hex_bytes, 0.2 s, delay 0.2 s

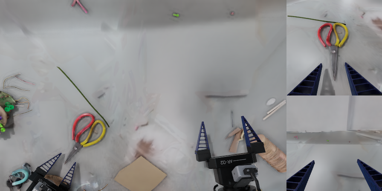R 223 588 -134, -13 27 95, 99 -1 14, 103. L -232 737 -291, 47 57 67, 82 0 -58, 54. Camera 762, 2 99 -11, 100 -2 0

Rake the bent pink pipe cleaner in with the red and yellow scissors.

8008008008008008000007E47F78168048017F77B1
